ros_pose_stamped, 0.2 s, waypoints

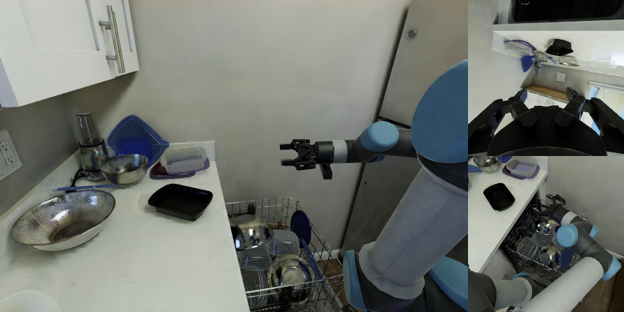R 451 179 226, 40 91 -12, -91 38 -19, 85. Camera -174 526 534, 88 -25 -41, -27 -96 1
pose: {position: {x: 0.4507, y: 0.1791, z: 0.2262}, orientation: {x: -0.467, y: 0.585, z: 0.305, w: 0.588}}
gripper: {position: 0.0850}

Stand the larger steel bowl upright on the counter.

pose: {position: {x: 0.5082, y: 0.1854, z: 0.1727}, orientation: {x: -0.238, y: 0.603, z: 0.402, w: 0.646}}
